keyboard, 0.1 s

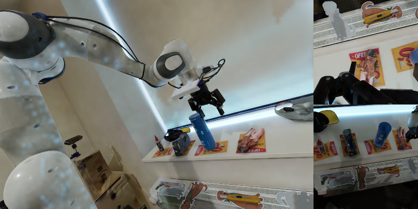R 179 174 542, 7 100 5, -57 0 82, 88. Camera 400, -2 4 100, 89 45 0

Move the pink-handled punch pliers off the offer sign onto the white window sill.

> d18 f18 w9 e1 j1
